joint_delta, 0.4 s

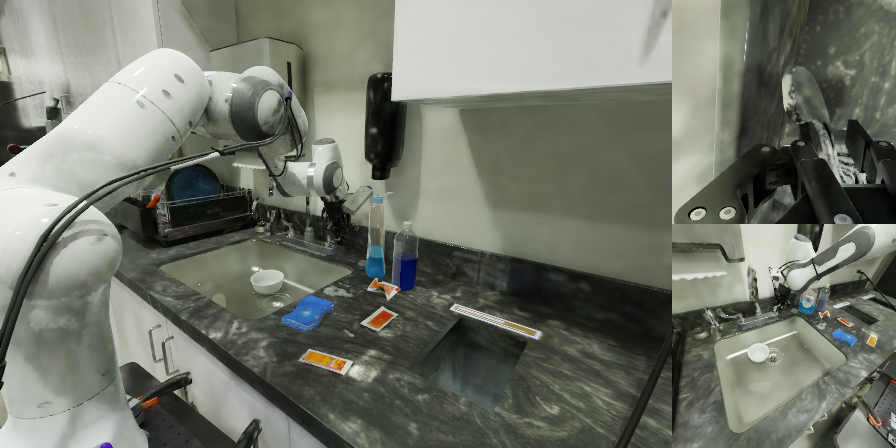R joints 2 47 10 -80 -13 146 -77, 802 131 52, 32 3 -95, -95 -6 -32, 32. Camera -88 -480 404, 78 56 -27, 58 -81 0

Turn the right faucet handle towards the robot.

R502494493479491529508492
